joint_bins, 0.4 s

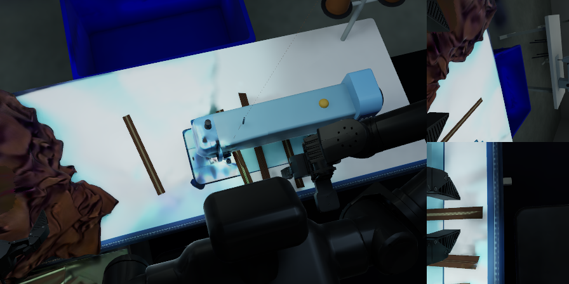R joints 45 -118 -13 -149 30 -1 60, 225 -227 53, 10 -6 -99, 3 100 -6, 46. L joints 36 24 82 -146 26 65 -73, 267 457 260, 77 -29 -57, -35 -94 0, 108. Camera -2 78 1252, 30 -8 -95, -25 -97 0

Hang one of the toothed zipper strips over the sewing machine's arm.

130 133 134 141 137 109 110 106 128 128 128 128 128 128 128 255
